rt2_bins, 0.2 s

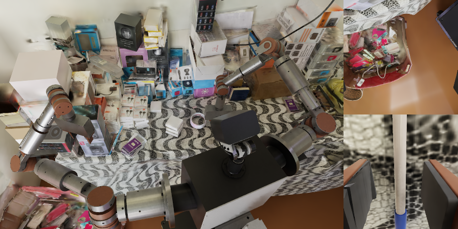R 405 -245 21, 0 0 -100, 35 94 0, 31. L 381 461 322, -1 -2 -100, -66 -75 2, 72. Camera -287 303 1210, 57 -22 -79, -37 -93 -1

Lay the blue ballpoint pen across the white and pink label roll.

0 128 127 127 128 128 128 147 128 128 128 128 128 128 0
